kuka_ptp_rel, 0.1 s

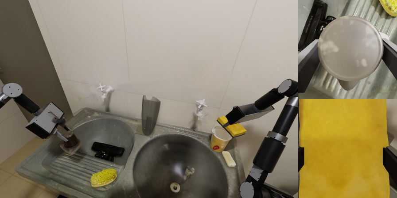R joints 143 -93 -66 -97 -10 126 -40, 640 -397 217, 39 11 -92, 29 -96 0, 61. L joints -130 -53 118 -94 -75 98 51, 622 409 161, 2 -46 -89, -99 -10 3, 49. Torso joints 549. Base. Camera 139 0 704, 83 0 -56, 0 -100 0

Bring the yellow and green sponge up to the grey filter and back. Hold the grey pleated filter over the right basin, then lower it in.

R: PTP_REL {A1 0.24, A2 0.10, A3 -0.04, A4 -0.51, A5 -0.04, A6 0.60, A7 -0.05}
R: GRIP(57.9)
L: PTP_REL {A1 0.02, A2 0.15, A3 -0.33, A4 -0.98, A5 -0.27, A6 -0.11, A7 -0.41}
L: GRIP(37.9)
